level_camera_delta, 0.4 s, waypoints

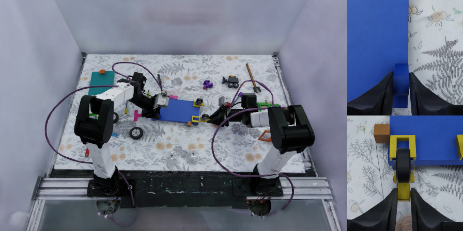R 163 887 496, -95 26 15, 15 -2 99, 13. L -80 883 516, 71 70 -9, -13 1 -99, 14. Camera 937, -1 86 50, 100 1 0

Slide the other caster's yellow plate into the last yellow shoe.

R491501502499500499487 L502500498500502501486
